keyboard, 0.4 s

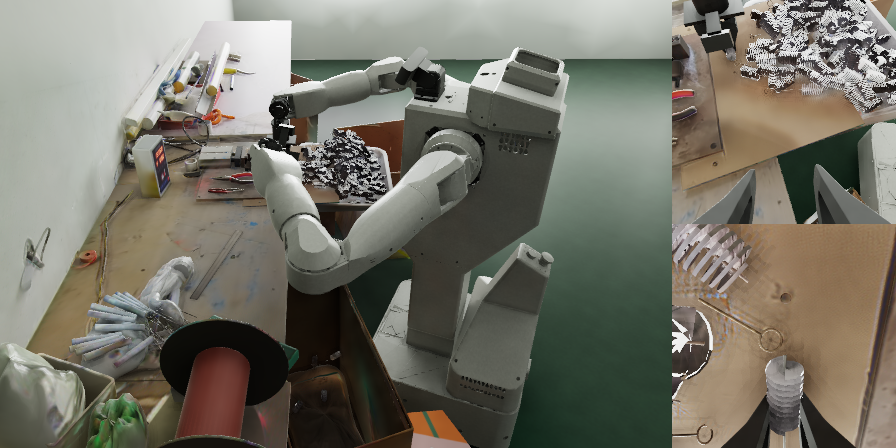R -191 1003 1858, 0 100 0, -100 0 0, 17. L -142 838 1530, 17 60 79, 97 6 -25, 36. Camera 1021, 0 56 83, 100 0 0

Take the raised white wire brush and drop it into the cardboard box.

R> a1 r19 w1 x6 L> a22 r19 w65 i5 q6 l2
